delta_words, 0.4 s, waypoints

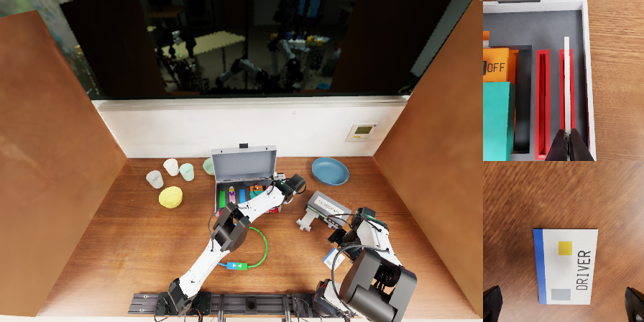R 389 815 242, 0 100 -1, 62 -1 -79, 77. L 155 798 512, -5 80 60, 100 2 6, 3. Camera 878, -2 74 68, 100 2 0

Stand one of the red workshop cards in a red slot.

R right 0 open 1 L right 3 up 17 away 4 tipaway 2 tipright 1 close 3
